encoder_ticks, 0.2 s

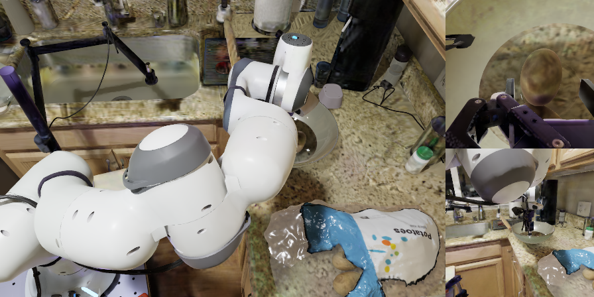R joints -41 61 76 -105 -64 111 73, 590 214 69, -1 1 -100, 30 95 0, 73. Camera 251 -358 863, 17 57 -80, 96 -29 0
1583,2746,2908,857,1317,3307,2881,73

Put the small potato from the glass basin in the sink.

1597,2758,2884,856,1293,3330,2910,73
